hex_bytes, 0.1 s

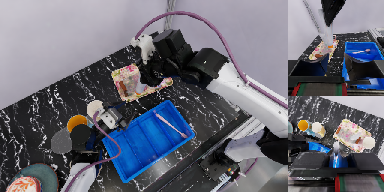R -2 486 297, -66 66 37, 55 8 83, 13. L -59 564 212, 72 -1 70, 69 14 -71, 56. Camera 757, 0 91 42, 100 0 0

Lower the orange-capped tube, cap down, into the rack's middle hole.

82384E8757987C8853FFF8107F57F083E7E780F564
